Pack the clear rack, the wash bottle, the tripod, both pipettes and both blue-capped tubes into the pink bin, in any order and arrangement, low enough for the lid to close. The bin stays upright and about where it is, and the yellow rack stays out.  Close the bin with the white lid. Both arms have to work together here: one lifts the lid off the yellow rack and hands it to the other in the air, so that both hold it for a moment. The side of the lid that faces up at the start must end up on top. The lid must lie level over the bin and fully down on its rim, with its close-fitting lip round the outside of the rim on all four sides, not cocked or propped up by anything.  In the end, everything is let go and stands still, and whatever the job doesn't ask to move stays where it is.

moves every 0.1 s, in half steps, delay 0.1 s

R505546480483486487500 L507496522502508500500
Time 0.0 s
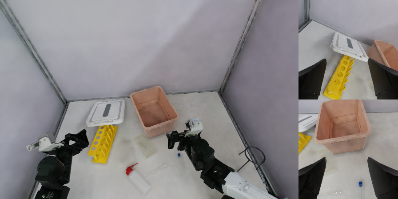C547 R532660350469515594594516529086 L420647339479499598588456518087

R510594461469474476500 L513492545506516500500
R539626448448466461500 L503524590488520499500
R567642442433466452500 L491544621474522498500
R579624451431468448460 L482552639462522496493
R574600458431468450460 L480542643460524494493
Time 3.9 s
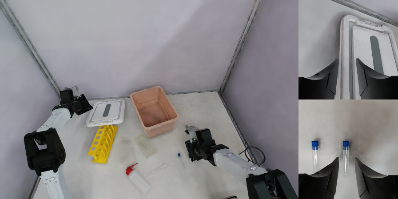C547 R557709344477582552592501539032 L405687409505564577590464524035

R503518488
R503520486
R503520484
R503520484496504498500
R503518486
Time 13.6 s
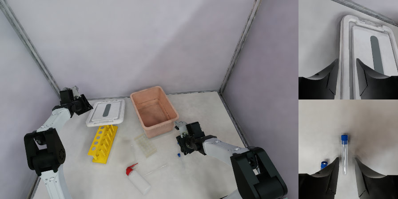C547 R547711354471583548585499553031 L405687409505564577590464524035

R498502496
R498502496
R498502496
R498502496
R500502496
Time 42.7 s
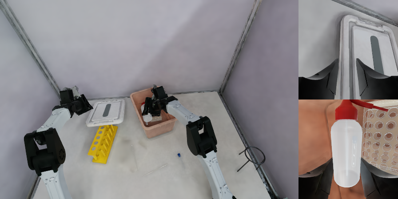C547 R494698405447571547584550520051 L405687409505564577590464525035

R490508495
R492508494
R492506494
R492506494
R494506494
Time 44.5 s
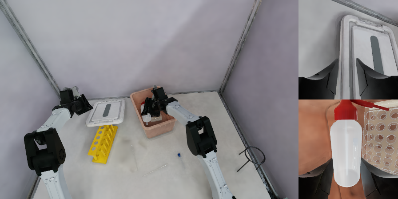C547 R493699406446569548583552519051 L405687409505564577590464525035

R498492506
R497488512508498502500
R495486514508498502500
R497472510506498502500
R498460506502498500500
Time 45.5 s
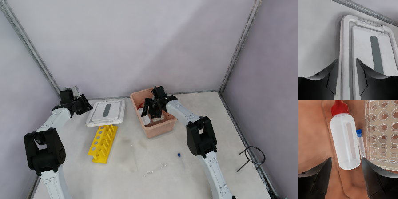C547 R494698402448574542585551514061 L405687409505564577590464525035

R564344434512498493500
R574336428521498487500
R586344421525500481500
R595362414533502474470
R597370414541502474470
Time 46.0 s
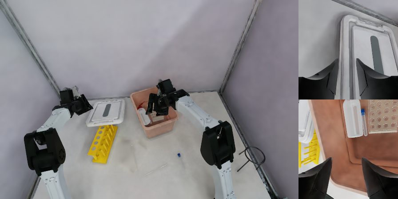C547 R504672387451574546587546518057 L405687409505564577590464525035

R599420410546504471479
R597466408548504471500
R587528409546504469500
R578560423544504469500
R572580432542506469500
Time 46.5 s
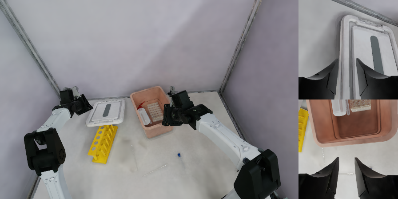C547 R522667364464572559593527524031 L405687409505564577590464525035

R570586436542506471500
R568582432539504476500
R568578428535504480500
R557560441529502484500
R547550449523502489500
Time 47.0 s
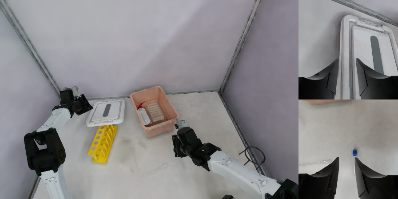C547 R536692342476572565596507528031 L405687409505564577590464525035

R532530470518502493500
R525518483514502495500
R514502499514502497500
R509494510512502499500
R505490514512502499500
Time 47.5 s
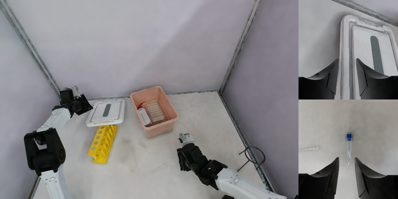C547 R542700333477570568596503529031 L405687409505564577590464525035

R505488514512502499500
R505490514510502499500
R507490512510502497500
R505490512508502498500
R505494510506502498500
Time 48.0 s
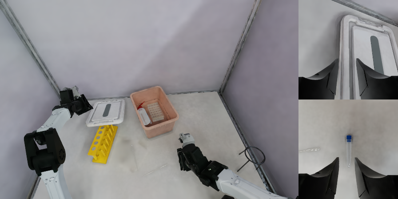C547 R542699334477568570596502529031 L405687409505564577590464525035

R502496506
R502500502
hold
hold
hold
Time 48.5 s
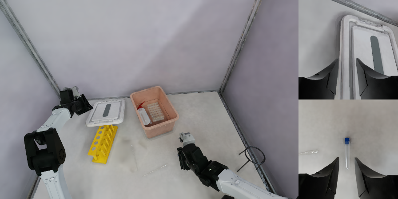C547 R542698335479567571596500529031 L405687409505564577590464525035

R487504521506500508500
R474510544515502513500
R480538539511502509500
R489562525504502504500
R500556508498500500500
R504542500496500498500
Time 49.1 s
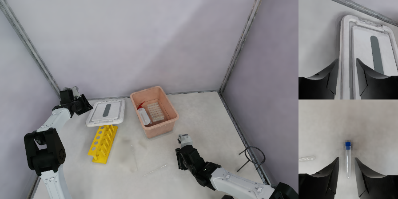C547 R541705338478565572596501528031 L405687409505564577590464525035

R500516504
R496504504
R498504502
R498504500
R500504500
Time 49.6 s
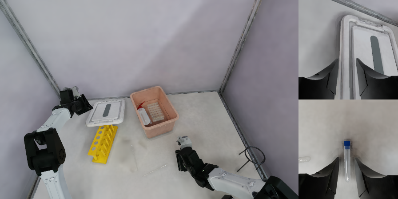C547 R541710338479566572596500528031 L405687409505564577590464525035

R500506500
R500506500
hold
R500504498
R500504496
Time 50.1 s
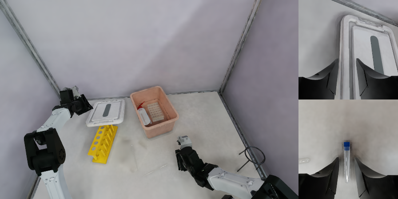C547 R541710338479566572596500528031 L405687409505564577590464525035

R500504496
R500504496
R500504496
R500504496498498500468
R500502496498498500468
R500504496498500500479
R502504496498500500488
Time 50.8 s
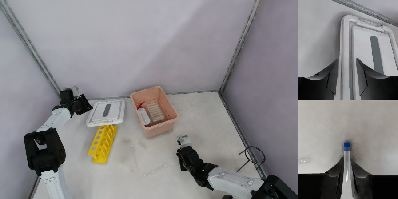C547 R541710338479566572596501528012 L405687409505564577590464525035

R502502496498500500488
R502502496498500500488
R511496485487498491490
R523490477479498481490
R514440497479496477490
R503392522485496477490
R485342555497494484490
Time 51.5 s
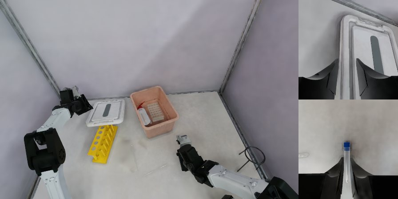C547 R542709336481572567596498529012 L405687409505564577590464525035

R476318572507494488490
R473326580507492488490
R471338584505492486490
R462356606507494486490
R453368627511494487490
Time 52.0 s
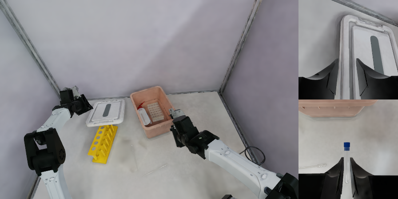C547 R535677351482571568594493533012 L405687409505564577590464525035

R444400647513494489490
R441430662513494489490
R440468668515496489490
R438490672518496493490
R439520660520496495490
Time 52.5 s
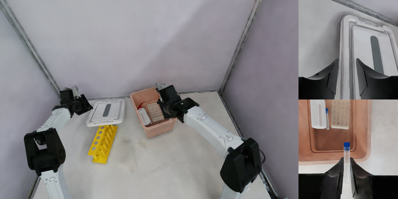C547 R523663380484569570593486535012 L405687409505564577590464525035

R441536654522496497490
R450550635522498501490
R453554623522498503490
R464552606522500507490
R468544598522500507490
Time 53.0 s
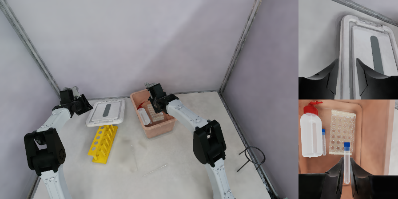C547 R512684405486571569590480538012 L405687409505564577590464525035

R471532592523502509490
R471522590523502509490
R480508567521502509490
R487498547518502507490
R492480531516502505490
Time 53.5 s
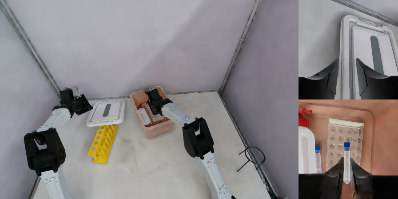C547 R509700416486570570591480537012 L405687409505564577590464525035

R493482524512502503490
R495486520510502503490
R497484520510502501490
R495480520512502503490
R497480520512502503490
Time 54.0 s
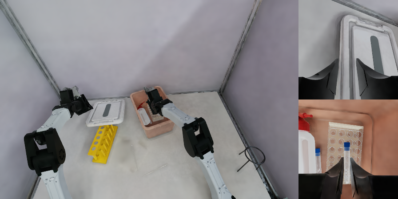C547 R509700417486568571591481537012 L405687409505564577590464525035

R497480518510502503490
R499484514508502502490
R502490508
R502492506
R502494504
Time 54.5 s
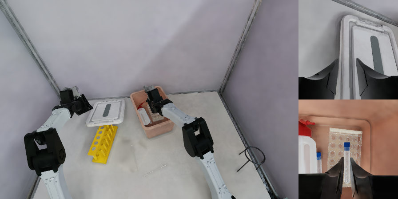C547 R508698419484565574591481536012 L405687409505564577590464525035

R504496502
R502496500
R502498500
hold
hold
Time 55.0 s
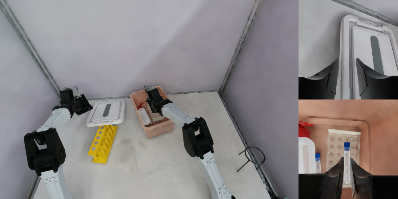C547 R509698419485565575591480535012 L405687409505564577590464525035

hold
R500498500500500500514
R500498500500500500510
R500498500500500500509
hold
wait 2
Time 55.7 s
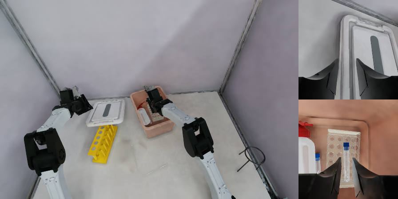C547 R509698419485565575591480535021 L405687409505564577590464525035

R503490484492502496500
R508482465486504493500
R498450436481506491500
R487424409481506491500
R475390385484508493500
R454350370488506499500
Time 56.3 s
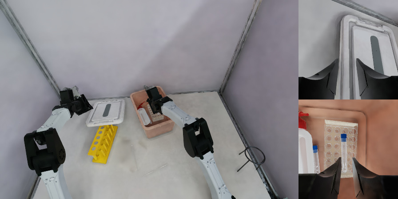C547 R511696414492572569591477535021 L405687409505564577590464525035

R440320371499508510500
R439314375503512516500
R435342376505516522500
R425370376508518526500
R410420367506518528509
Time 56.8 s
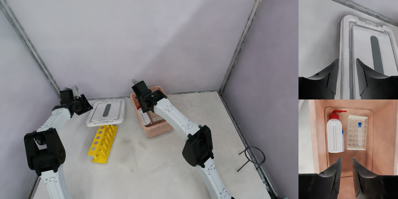C547 R498670397488570571592481534021 L405687409505564577590464525035

R400452360506516530509
R402486359506512534507
R406514363506512536500
R427548380506510536500
R440566395506510538500
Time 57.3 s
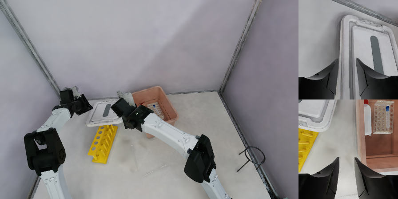C547 R478666370482567572594491532030 L405687409505564577590464525035

R471592412506510532500
R489600422504510528500
R505590442505508522500
R509574451503506516500
R510544465505504512500
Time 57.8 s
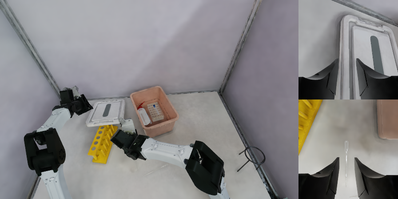C547 R476693350479569570595498531030 L405687409505564577590464525035

R510524471502504508500
R505500480504504508500
R501486486504504508500
R501480490504504508500
R503480490504504508500
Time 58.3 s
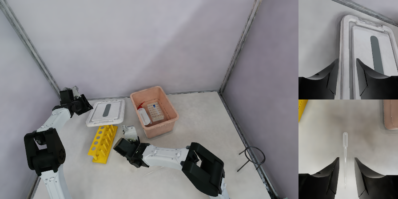C547 R478701347479569570595498530030 L405687409505564577590464525035

R503482488502504506500
R505484488502504506500
R503486490
R504492492
R504500496
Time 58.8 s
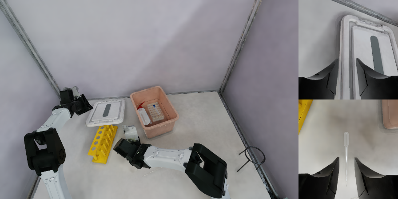C547 R478698346478567571596501529030 L405687409505564577590464525035

R502506500
R502506500
R500504500
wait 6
R487516513502498502500
R471528526504496506500
R473554526502496504500
